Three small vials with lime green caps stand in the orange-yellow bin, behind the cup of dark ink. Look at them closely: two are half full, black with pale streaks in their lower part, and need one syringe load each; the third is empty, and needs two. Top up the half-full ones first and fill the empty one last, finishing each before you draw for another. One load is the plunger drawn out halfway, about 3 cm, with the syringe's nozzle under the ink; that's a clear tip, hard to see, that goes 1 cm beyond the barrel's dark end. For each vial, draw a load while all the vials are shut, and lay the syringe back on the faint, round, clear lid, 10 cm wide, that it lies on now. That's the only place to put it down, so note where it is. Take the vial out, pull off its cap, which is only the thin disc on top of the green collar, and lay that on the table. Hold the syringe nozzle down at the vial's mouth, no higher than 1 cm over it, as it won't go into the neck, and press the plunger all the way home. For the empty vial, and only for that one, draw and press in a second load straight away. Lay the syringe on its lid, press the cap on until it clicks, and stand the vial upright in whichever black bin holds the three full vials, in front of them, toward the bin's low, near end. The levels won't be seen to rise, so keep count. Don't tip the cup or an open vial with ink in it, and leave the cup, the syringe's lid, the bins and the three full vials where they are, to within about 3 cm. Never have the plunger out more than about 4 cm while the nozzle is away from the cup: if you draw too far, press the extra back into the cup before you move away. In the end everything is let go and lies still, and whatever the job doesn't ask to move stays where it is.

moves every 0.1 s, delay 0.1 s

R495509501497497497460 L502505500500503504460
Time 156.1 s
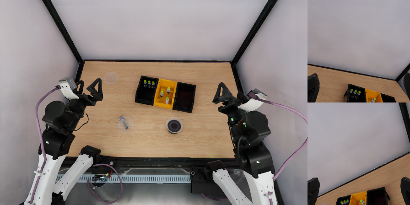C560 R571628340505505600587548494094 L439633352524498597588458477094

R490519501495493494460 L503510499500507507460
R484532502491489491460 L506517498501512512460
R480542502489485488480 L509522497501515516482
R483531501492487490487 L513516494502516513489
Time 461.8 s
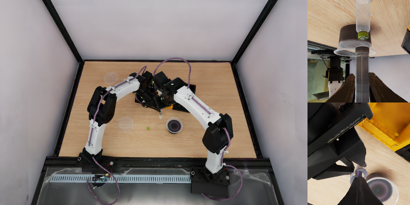C560 R511701361485597521591506540000 L511715360566562457555500584015

R501505498 L501497500
R501505498 L501497501
R501505498 L501497501
R501505498 L501497501
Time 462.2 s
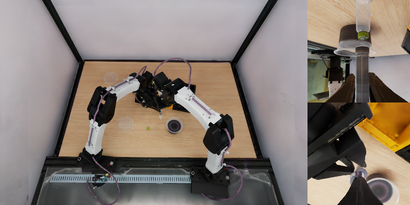C560 R511701361484596522591506540000 L511715360566562457555500584015

R500505497 L501498501
R500505497 L501498501
R500505497 L501498501
R501505498 L501498501
R501505497 L501498501
R500506497
R500506497
R500506497497499499500
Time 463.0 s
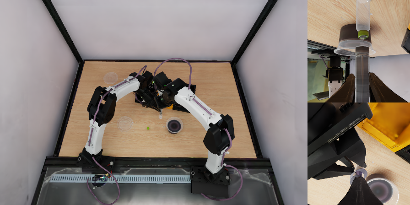C560 R511700361484596522591506540000 L511715360566562457555500584015

R500506497497499499500
R501498498497499499500
R501489498497499499500
R512481491498499499500
R522476484497499498500 L499502499
R525480482497499498500 L497507499
R534479475498499499500 L496509499501499504490
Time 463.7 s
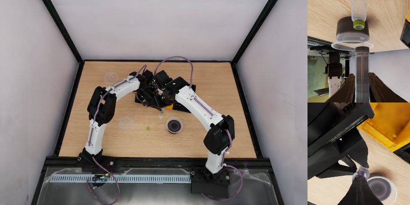C560 R512697360484596522592506540000 L513712360569558456555498584015

R538478471 L494511500502499506490
R540474470 L494512500502499506490
R529472479503497502500 L493512499501499507490
R529474480503497502500 L493511499501499506490
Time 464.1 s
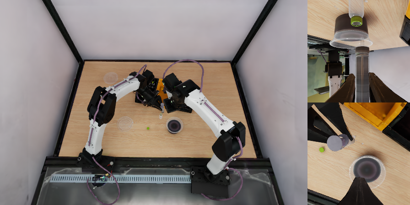C560 R524695352487597519592505538000 L513712360569557456555497584015

R530479478501497501500 L494508499501500505490
R537482473 L496505500501500504490
R529481478501497501500 L498502500
R521488480505493503536 L502489497
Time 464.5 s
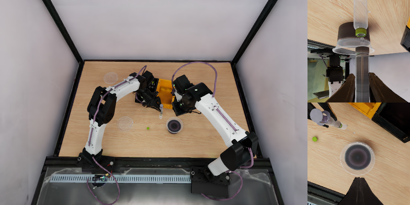C560 R533692347487597519592505538000 L512715360567561457555499584015

R514500481508489505536 L505476495
R514511479511486507526 L516471486503502505490
R513510483516485510500 L527470479507504509490
R507501493517486511500 L527478477507504510490
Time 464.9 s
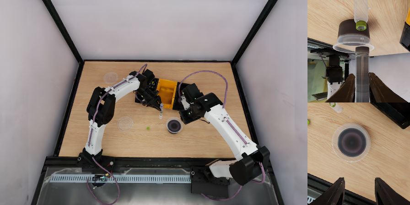C560 R541697337485597519590506544035 L513711359565564459555499584015

R504499497518485511500 L528488474507503511490
R502500499518484511500 L526498476507501513490
R504507494518484510500 L528502478508501514490
R507508489520482511500 L531509478510502516490
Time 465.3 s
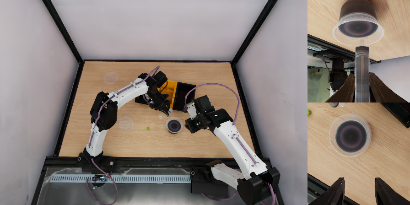C560 R546703332475593527584508553035 L523706350555574461560497580015

R508508488522480512500 L532520478511503518490
R504503493520482510500 L522530486508502517490
R497494501515485507500 L511546495505500517490
R490486508512487505500 L502551501504499515490
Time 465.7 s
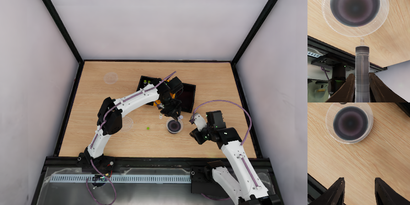C560 R552710325464586537577506563035 L533707340543584468566495575015

R490484510509491504500 L500548506504499512490
R491486508507493503500 L500540503503500510490
R493487507506495503500 L502539502501500507490
R494487507506496503500 L503537500500500505490
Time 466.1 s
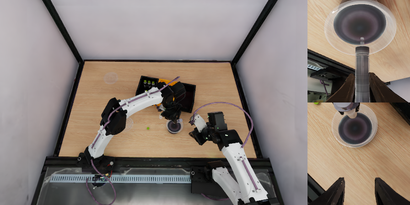C560 R550709326460584537574505567035 L532713342537589472565497576015

R495488506505497502500 L503537501499500504490
R497489506504498502500 L503534501499500503490
R498491505503499501500 L505531502
R499492504 L504531501499501503490
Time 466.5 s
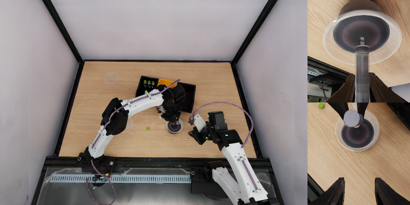C560 R549707327457582538571505570035 L532718342536589473565497576015

R500496502 L504531501498501503490
L503532500498501503490
L502530499498501503490
L502527499498501503490
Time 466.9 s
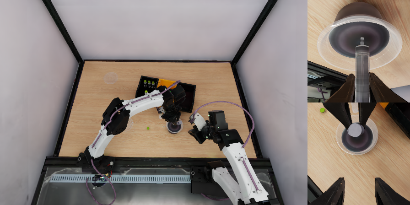C560 R549706327457581539571504571035 L532721342536589473565497576015

L503523499498501503490
L502522499498501503490
L502522499498501503490
L502522499498501503490
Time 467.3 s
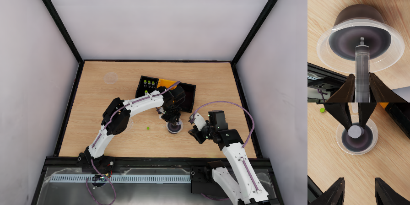C560 R549706327457581539571504571035 L532721342536589473565497576015

L502519499498501502490
L501512499
L502502499
L501497499
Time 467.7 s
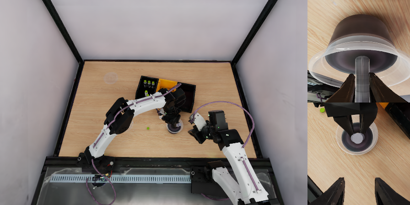C560 R549706327457581539571504571035 L532727342533590471565501576015

L500497499
L500497499
L500498499
L500498499
L499498499
L500498499
L500497499
L501496500
